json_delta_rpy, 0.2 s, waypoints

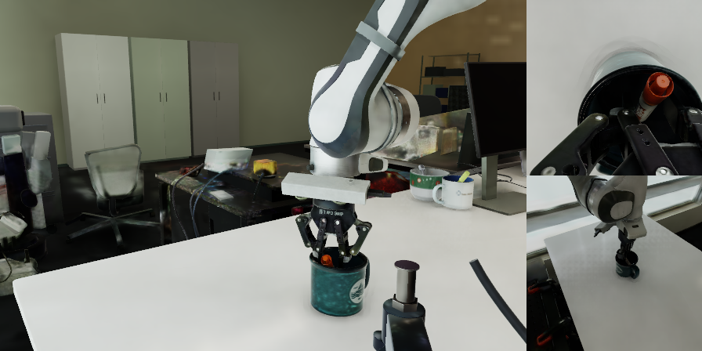R 548 10 80, 0 1 -100, 87 50 0, 34. Camera 12 531 408, 80 -56 -21, -57 -82 0

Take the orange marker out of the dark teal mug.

{"arm": {"position": {"x": 3.8, "y": -3.2, "z": -4.3}, "rotation": {"roll": -0.7, "pitch": -0.1, "yaw": 1.5}, "grip": 0.40}}
